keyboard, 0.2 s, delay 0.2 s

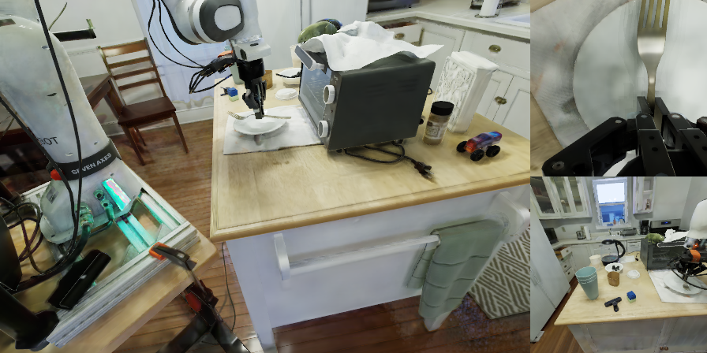R -54 340 740, 6 100 -4, 33 1 94, 9. Camera 396, -7 62 78, 99 11 0

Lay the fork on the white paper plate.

> f1 s1 x9
